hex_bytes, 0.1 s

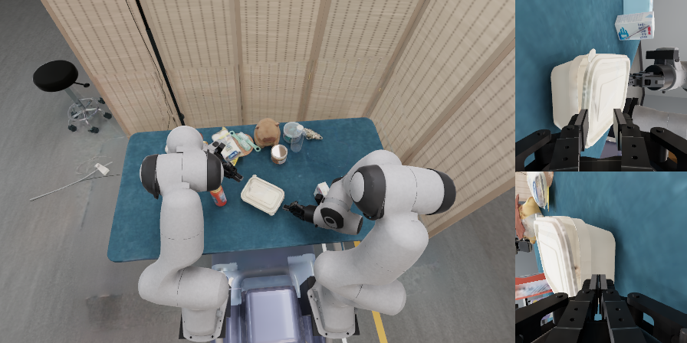R 130 1114 453, -76 50 42, 44 87 -25, 1. L -95 1063 583, 81 41 -43, 36 -91 -19, 24. Camera 1171, 0 87 50, 100 0 0

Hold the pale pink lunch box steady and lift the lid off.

800800800800800800FF57F47DE8027FE7EE817B75
